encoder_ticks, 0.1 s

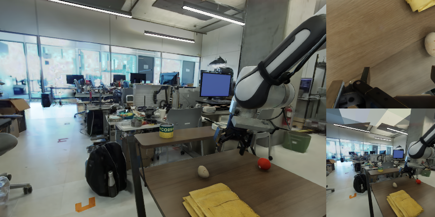R joints 3 49 -1 -94 5 150 23, 712 41 103, 13 5 -99, 41 91 10, 89. Camera 272 541 385, 90 -40 -18, -40 -92 4
2086,2600,2038,982,2101,3757,2312,89

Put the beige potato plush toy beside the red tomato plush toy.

2133,2652,2019,1036,2086,3778,2355,89
